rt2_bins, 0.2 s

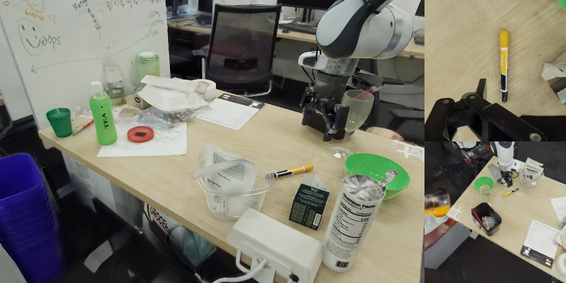R 578 -124 142, 1 9 -100, -93 35 2, 90. Camera 255 512 522, 64 -55 -53, -64 -77 2

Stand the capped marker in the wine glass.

0 130 125 126 128 128 131 1
